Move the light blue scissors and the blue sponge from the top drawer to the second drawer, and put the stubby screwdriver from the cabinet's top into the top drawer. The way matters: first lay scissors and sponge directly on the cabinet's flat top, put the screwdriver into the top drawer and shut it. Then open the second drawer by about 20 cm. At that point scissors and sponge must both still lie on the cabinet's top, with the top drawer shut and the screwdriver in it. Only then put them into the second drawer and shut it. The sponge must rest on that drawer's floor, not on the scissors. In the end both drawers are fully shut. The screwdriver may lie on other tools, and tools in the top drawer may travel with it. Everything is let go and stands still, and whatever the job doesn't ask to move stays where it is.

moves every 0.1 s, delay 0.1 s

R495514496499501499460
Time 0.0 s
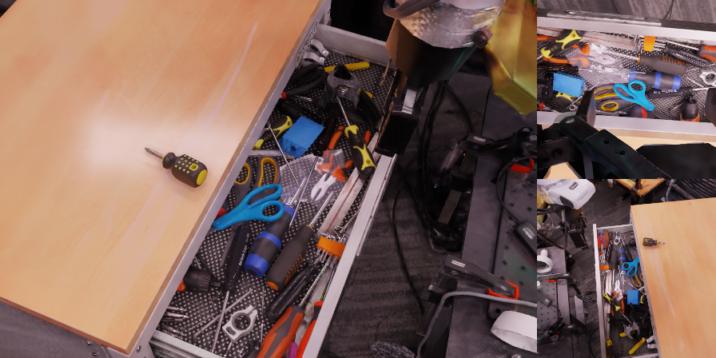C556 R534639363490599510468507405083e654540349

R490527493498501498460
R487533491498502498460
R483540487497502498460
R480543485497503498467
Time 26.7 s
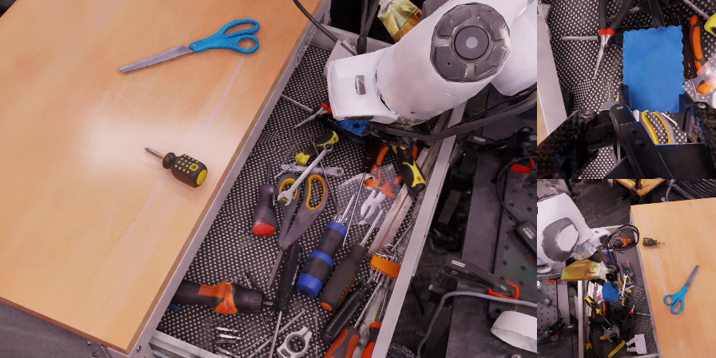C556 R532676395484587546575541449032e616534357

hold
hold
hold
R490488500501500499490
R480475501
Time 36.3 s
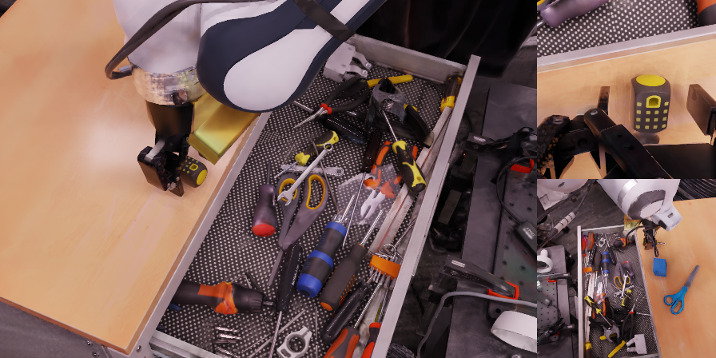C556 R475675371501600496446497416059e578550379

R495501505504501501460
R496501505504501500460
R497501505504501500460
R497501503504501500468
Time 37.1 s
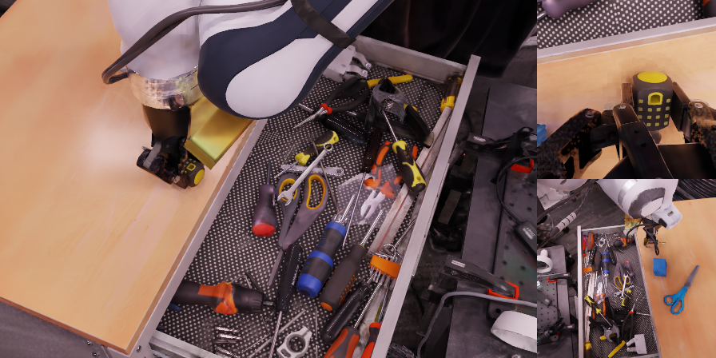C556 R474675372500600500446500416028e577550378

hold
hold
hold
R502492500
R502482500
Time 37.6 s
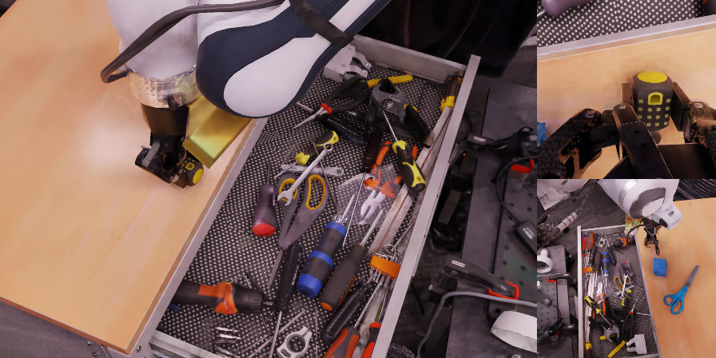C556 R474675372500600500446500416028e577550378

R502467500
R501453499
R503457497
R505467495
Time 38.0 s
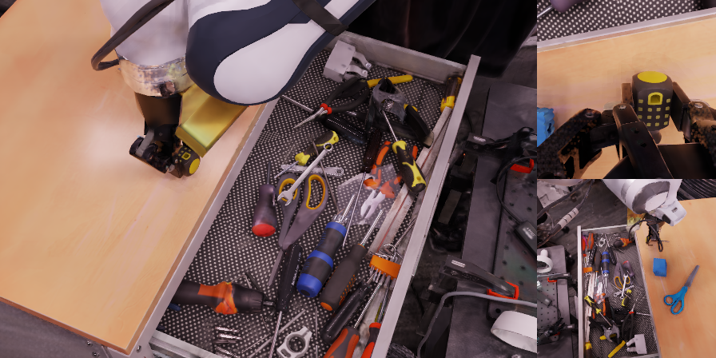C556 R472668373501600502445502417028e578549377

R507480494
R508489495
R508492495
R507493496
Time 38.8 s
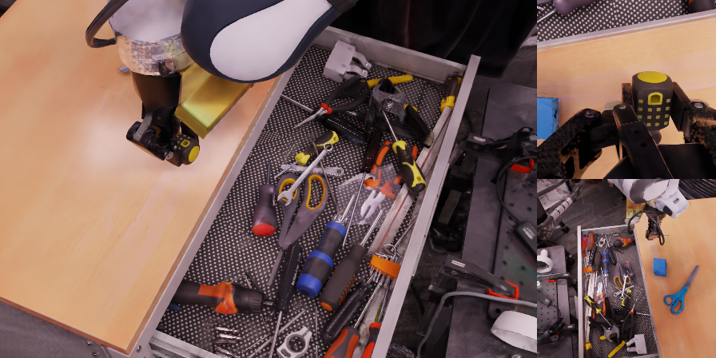C556 R474662372501600500446500416028e582547376

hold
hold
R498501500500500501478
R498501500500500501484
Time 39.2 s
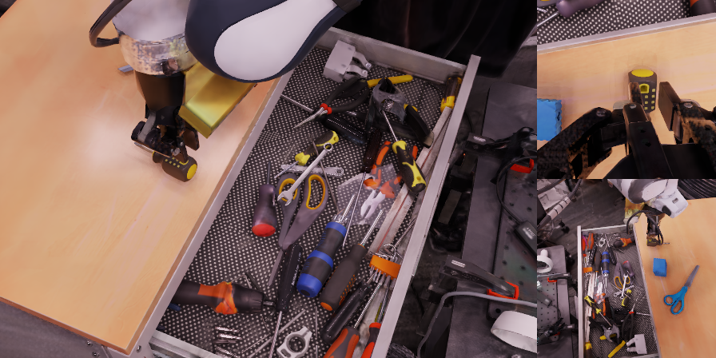C556 R475662372501600500446501416010e582546376

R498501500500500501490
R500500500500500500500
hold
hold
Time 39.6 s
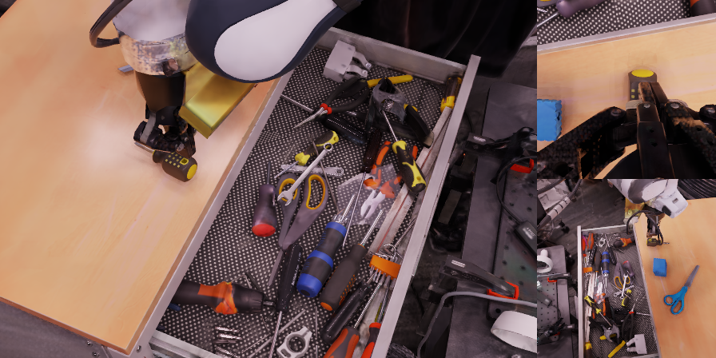C556 R475662372501600500446501416000e582546376

hold
R500500500500500500540
R500500500500500500540
R500500500500500500540
R500500500500500500540
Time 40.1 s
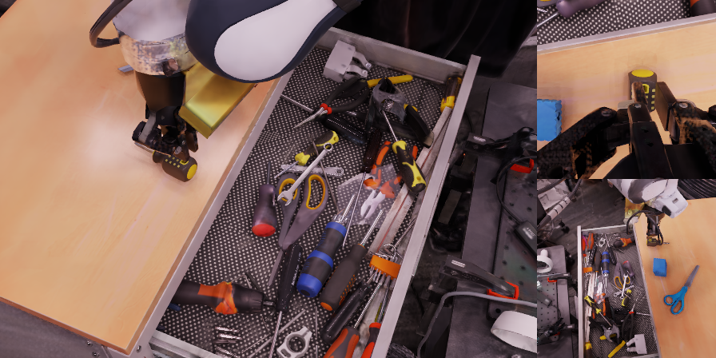C556 R475662372501600500446501416019e582546376

R500500500500500500540
R500500500500500500533
R500500500500500500525
R500500500500500500516
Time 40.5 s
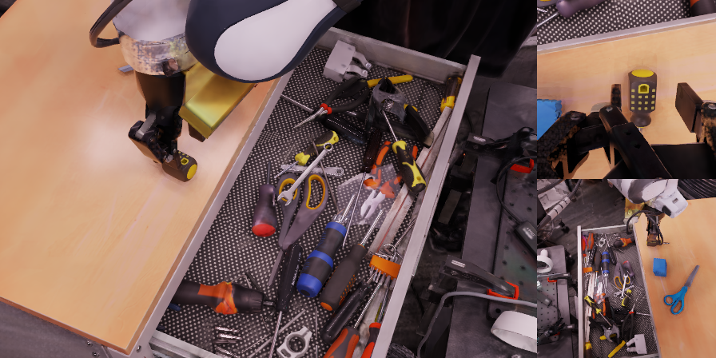C556 R475662372501600500446501416052e582546376

R500500500500500500508
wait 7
R497506502
R493512504
R489519507500501501500
R484525509
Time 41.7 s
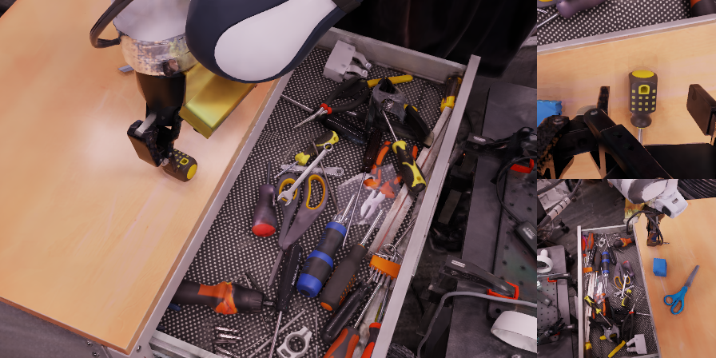C556 R475663372501600500446501416061e582547376

R485530509
R486532507
R487528505
R488522503
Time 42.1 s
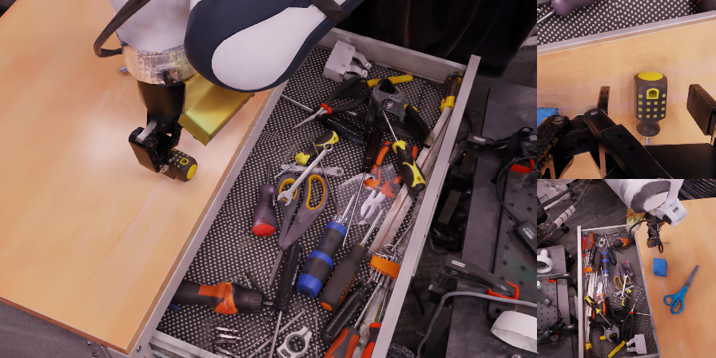C556 R474670374501600498445499416061e579549378

R488516503
R489512503503500501500
R489509503503500501460
R489508503503500501460
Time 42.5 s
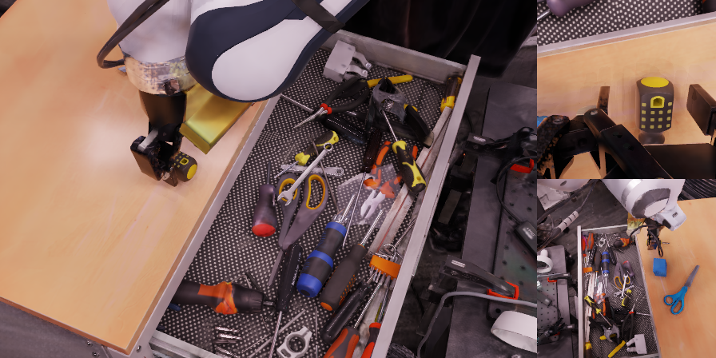C556 R474673374501600497445499416059e577550379

R489507503503500501460
R489507503503500501460
R489507503503500501460
R489507503503501501469
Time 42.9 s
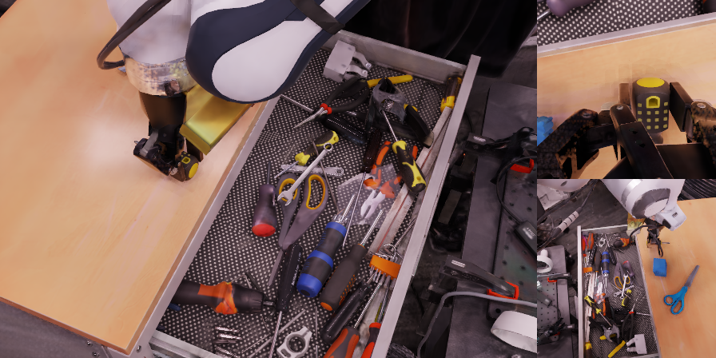C556 R474673374501600498446499416030e577551379

R490506502502501501472
R493506501501501501472
R496506501500501500472
R498506500
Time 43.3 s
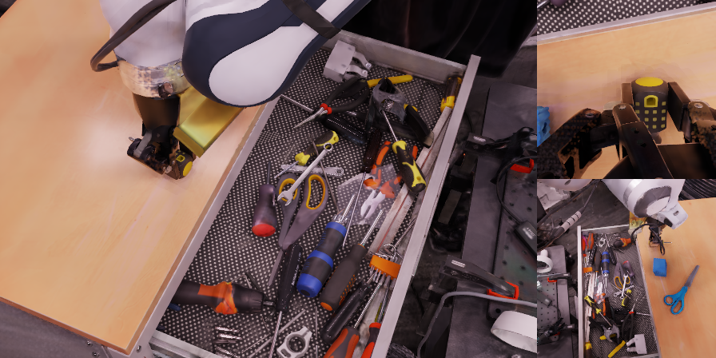C556 R472673374500600500446500416028e576551379

R499506500
R500506500
R500506500
R500497500
R500488500
R501472500
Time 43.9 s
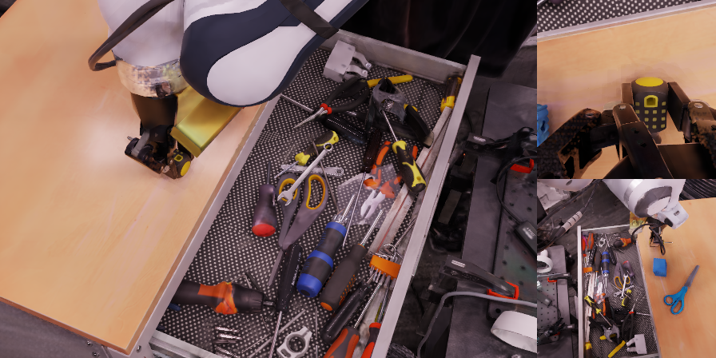C556 R471673374500600500445500416028e576551379

R501457500
R504459499
R507466497
R510476495
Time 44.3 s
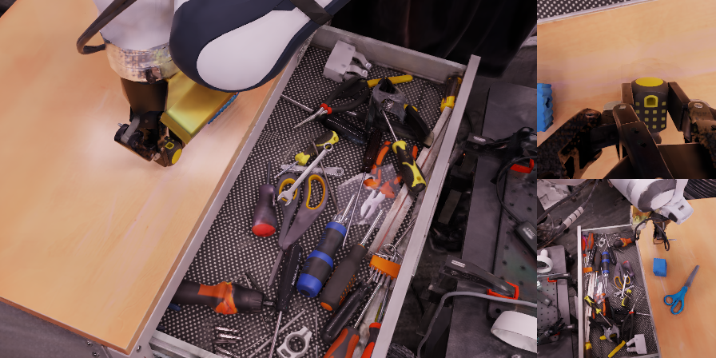C556 R468667376499600501445500417028e577551378

R512484494
R512487494
R511487494
R510488495
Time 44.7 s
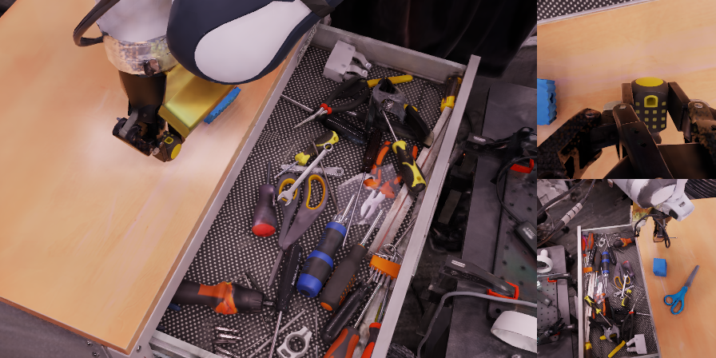C556 R469665375500600501444500417028e578549377

R507490498
R506495500
R504499501
R503503502
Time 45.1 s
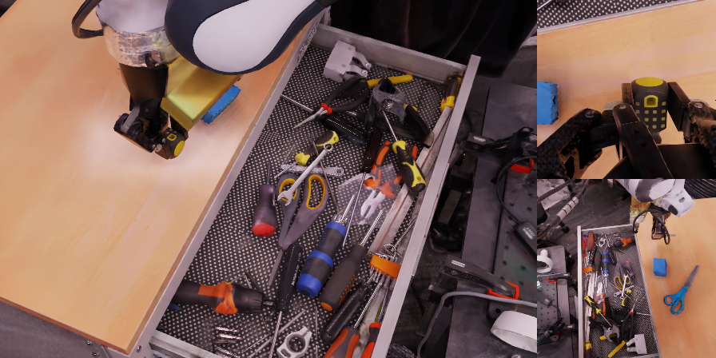C556 R471662374501600500445500416028e580548377

R501503501
R500502500
R498501499
R497500499
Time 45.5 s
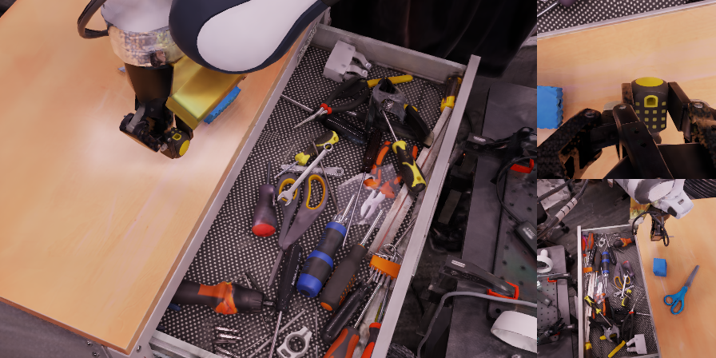C556 R472662374501600500445501416028e580548377

R497500499
R497500500
R497500500
R497500500
R498500500
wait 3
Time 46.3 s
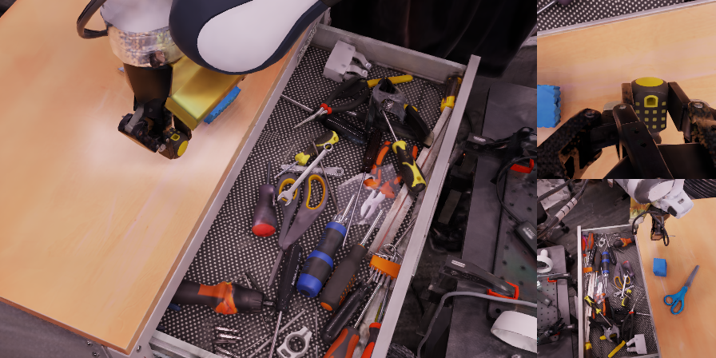C556 R471662374501600500445500416028e580548377

hold
R510501499501492500490
R521501498501484500490
R531501496501477500490
R538499497501474501490
R541497497500473501490
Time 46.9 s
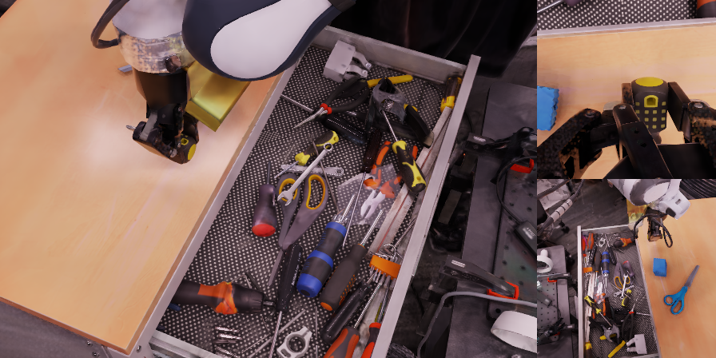C556 R476664373501600500461500408028e583546376

R543496498501473501490
R543495498501473501490
R543496498501472501490
R542497497501472501490
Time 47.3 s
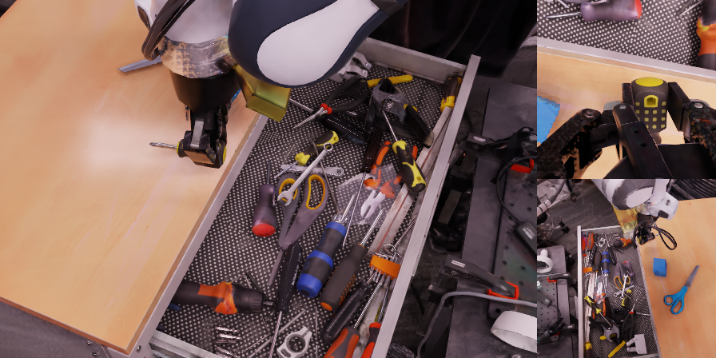C556 R485663371500600499484499401028e590542373

R542499498502472501490
R542504498502472501490
R543508498502472501490
R540518498501475501490
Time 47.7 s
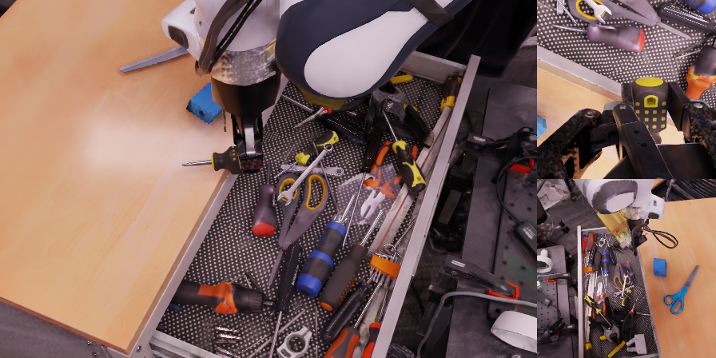C556 R498665369501600499516499401028e597538368

R537527499501478501490
R531530499501482501490
R522536500501488501490
R515540500501492501490
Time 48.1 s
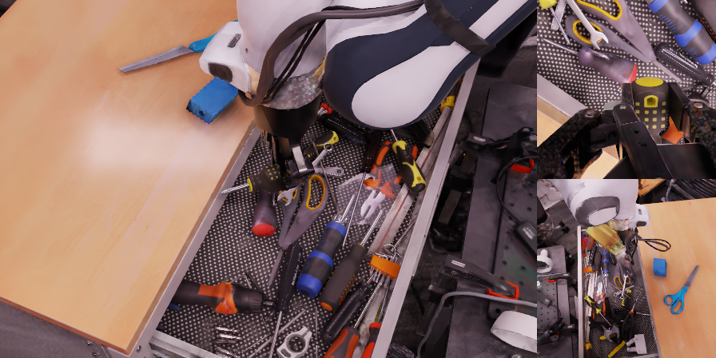C556 R508674368500600499534499406028e600537367

R509545501501495501490
R504538501500497500490
R502541502
R500544501
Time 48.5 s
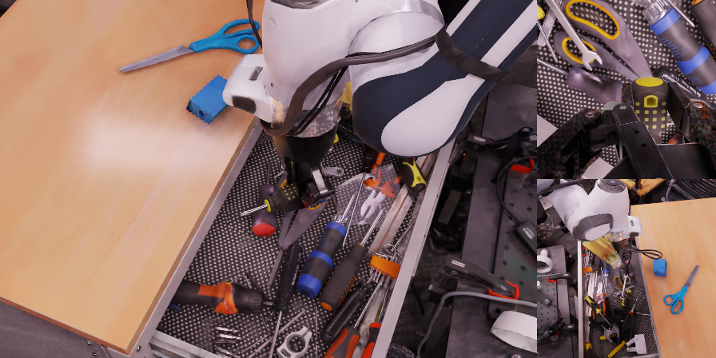C556 R511683368500600500538500407028e596539370

R499543501
R498540498
R497535497
R495527497
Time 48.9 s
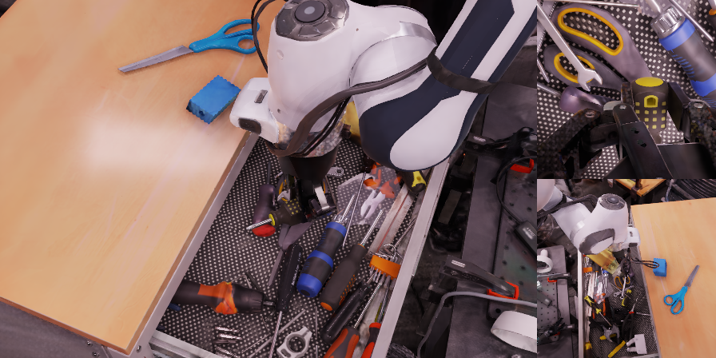C556 R513696369500600499538499407028e588543376

R493520498
R492514499
R492510499
R492507500502499501517
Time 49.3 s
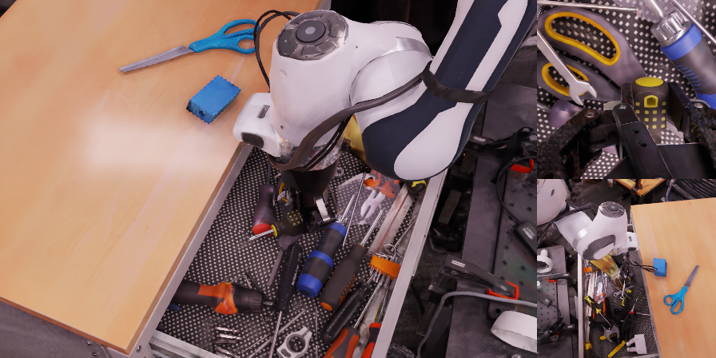C556 R513700369500600499538498407028e584546378

R492505500502499501517
R493505500502500501517
R493504500501500500511
R494504500
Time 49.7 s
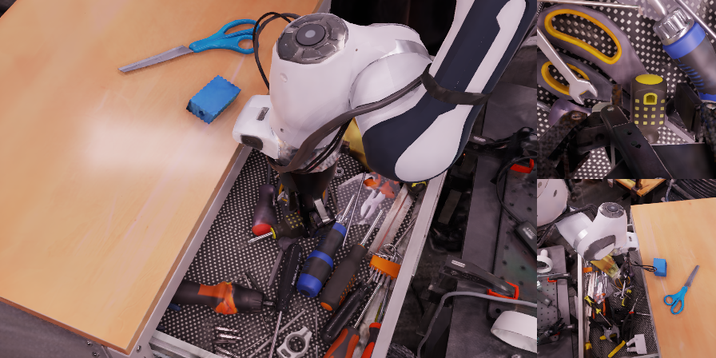C556 R513700369500600499538499407045e583546378

R495504499
R497504500
R499503500
hold
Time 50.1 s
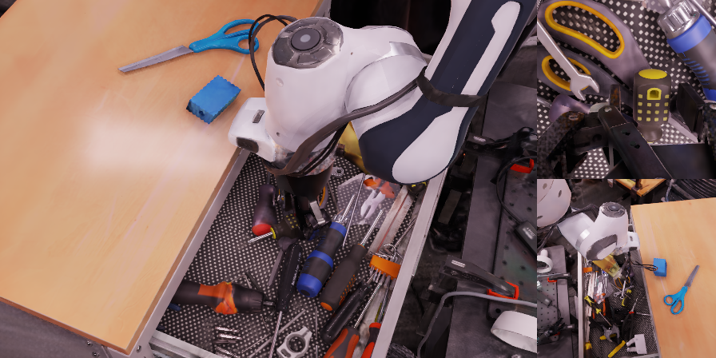C556 R511701368500600500538500407045e582547378

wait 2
R501498500
R501488500
R501477500
R502462500
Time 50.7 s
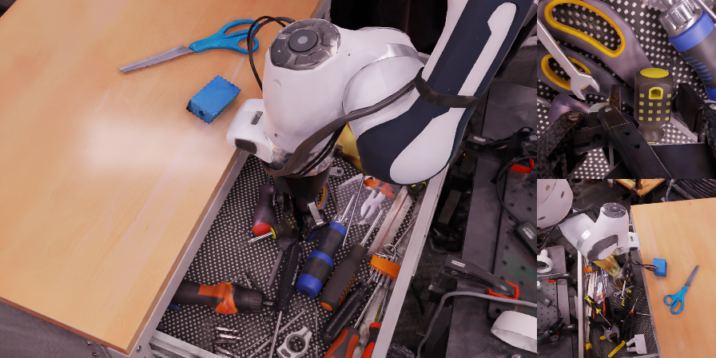C556 R511701368500600500538500407045e583546377

R504449501
R505457502
R508469504
R511484503
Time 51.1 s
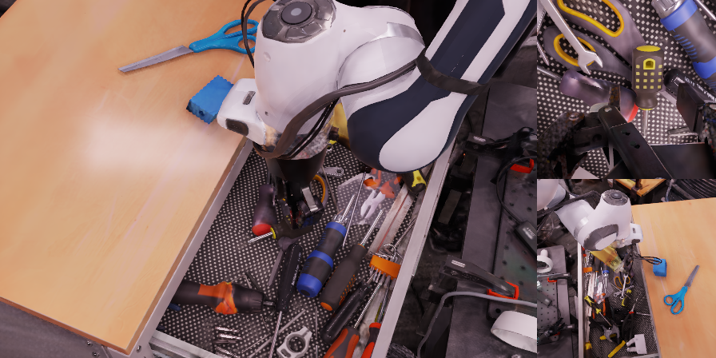C556 R508691368499600500537500407045e588543375

R513494501
R512498501
R511498500
R508496501
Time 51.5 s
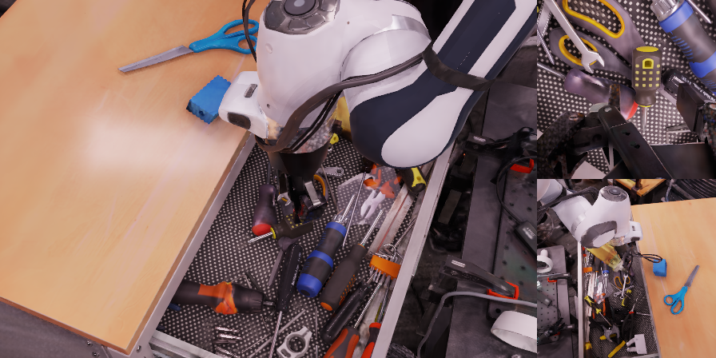C556 R510689368500600500537500407045e591541373

R505496501
R503496500
R501497500
hold
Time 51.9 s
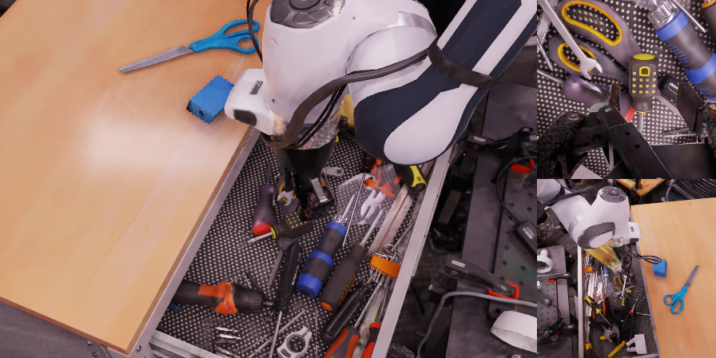C556 R512688369500600500538500408045e592541373

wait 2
R499502500
R499502500
R499502500
R499502500
R499502500
R499502500
R509502488502503500460
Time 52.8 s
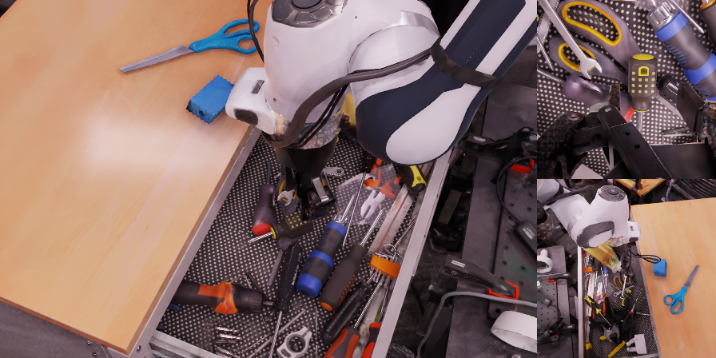C556 R512688369500600500538500408045e593540372

R518501477504505500460
R524501469506506499460
R528497464508507500466
R530494464510508501475
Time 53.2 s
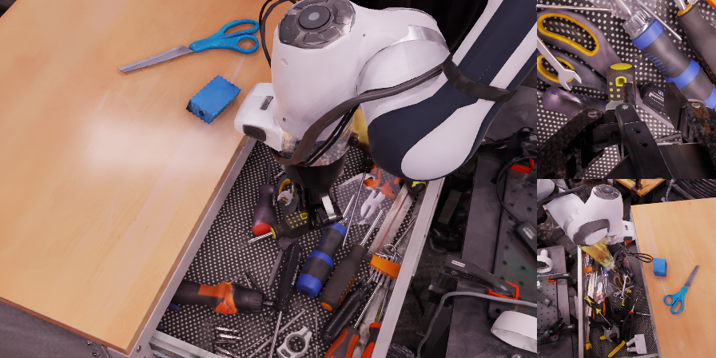C556 R517690361503600502534500406017e593540369

R532493465510509501484
R526492474509507501493
R527492475509507501500
R527493475510507501500
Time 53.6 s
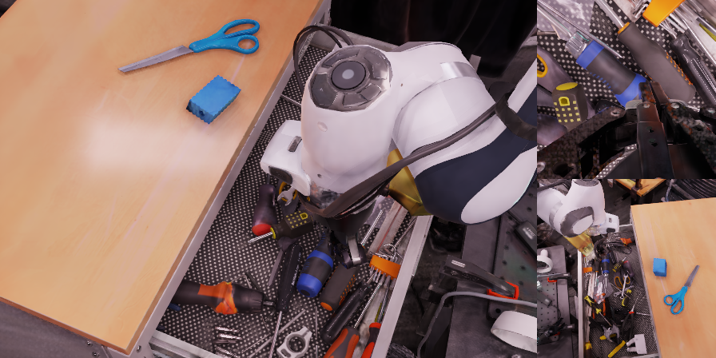C556 R524689351504600507527505404000e596538364

R530494471510508501500
R525494476509507501500
R525494475509507501500
R526494474510507501500
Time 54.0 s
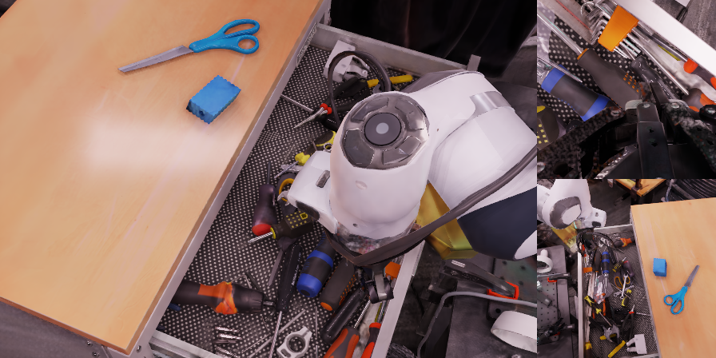C556 R533689341507599513520512403000e600537359

R528494470510508501500
R523495475509506502500
R523496474509506502500
R524498473509507502500
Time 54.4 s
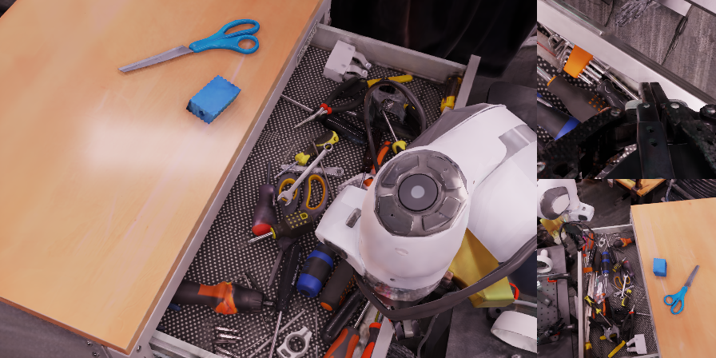C556 R541689331510598519514518403000e602537355

R527499470510508502500
R519499476508506502500
R510514483506504502500
R500528490504503502500
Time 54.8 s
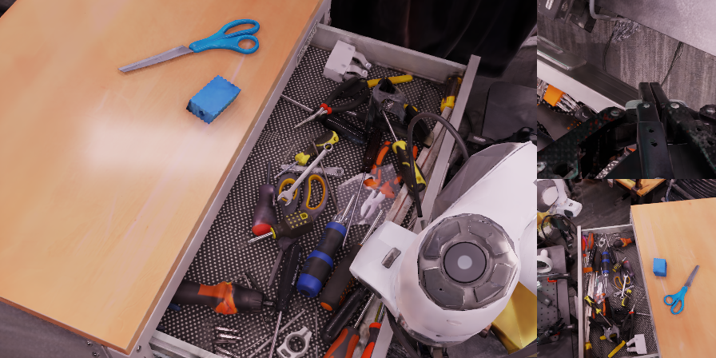C556 R548689324511596526508525404000e601537353

R497529493502503501500
R491533494
R484533494
R479525496
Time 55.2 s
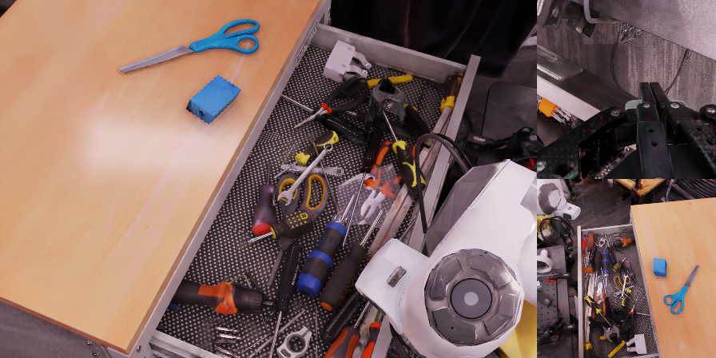C556 R548696325511595529507528404000e593540355

R477518496
R476511497
R475506498
R470504502505500505500
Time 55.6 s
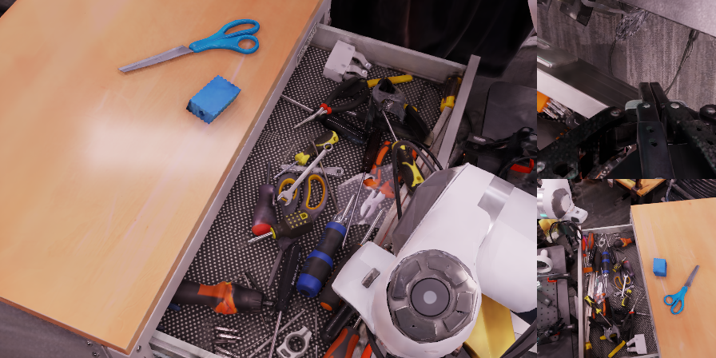C556 R544700326513595527506527404000e586543357

R460502506511500508500
R447501512517498511500
R437501515521497513500
R445501512516497511500
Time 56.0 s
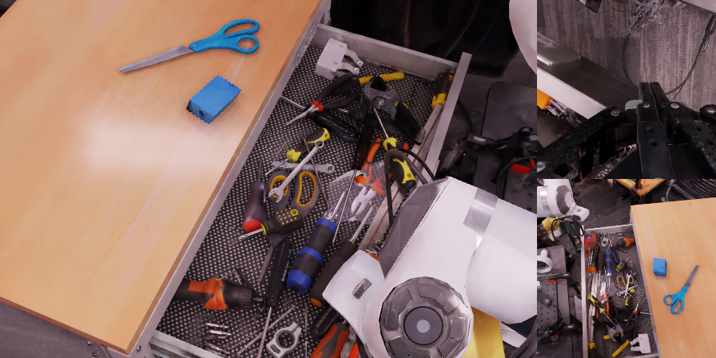C556 R538700329508592539506539408000e582546355

R441500513517495512500
R438500514518493512500
R446500511516493510500
R442500512518492511500
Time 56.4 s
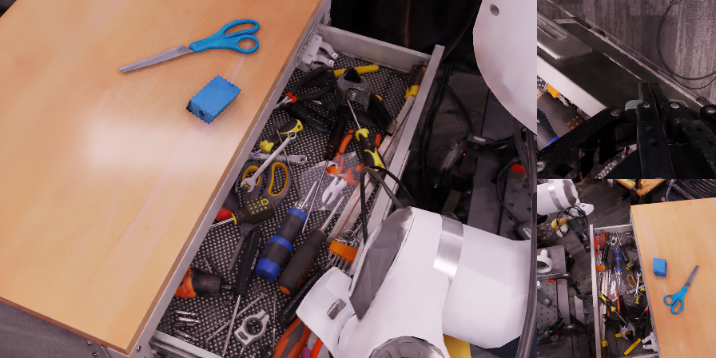C556 R529701333501585552508552415000e576550352

R439500513519491511500
R446500510516492511500
R441500511517491511500
R438500512519490512500
